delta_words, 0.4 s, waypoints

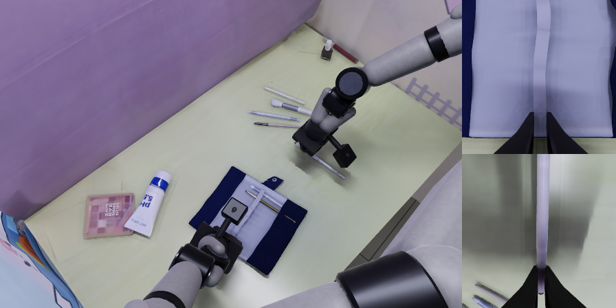R 192 855 524, -12 99 10, -69 -2 -72, 5. L -7 865 279, 28 86 42, 83 0 -56, 10. Camera 889, 0 86 51, 100 0 0

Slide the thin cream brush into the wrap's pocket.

R left 65 up 36 near 11 tipaway 2 ccw 3 tipleft 2 close 5 L right 0 tipaway 0 close 10
